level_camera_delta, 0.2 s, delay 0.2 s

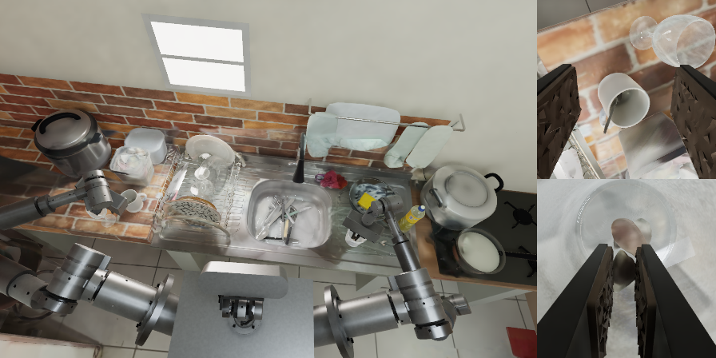R 415 1273 472, 1 100 0, 83 -1 -56, 9. L -556 1012 481, -31 94 14, -86 -34 37, 43. Camera 1328, 2 86 51, 100 -3 0

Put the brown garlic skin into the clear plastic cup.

R501518494499500500495 L500500500500500500501
